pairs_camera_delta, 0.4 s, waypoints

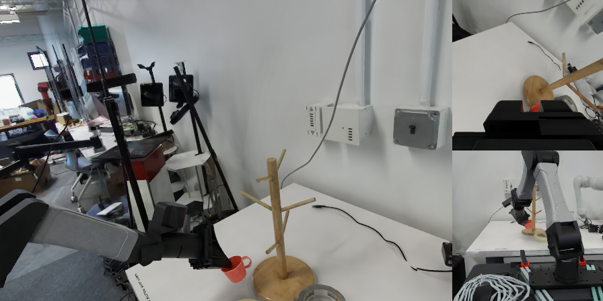R 2 293 689, 80 23 56, 60 -40 -70, 5. Camera 578, -15 -93 -32

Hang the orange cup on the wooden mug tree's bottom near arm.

position x=+28 y=-20 z=-78 rotation rx=-17.1 ry=+16.1 rz=-21.2 grip=-5
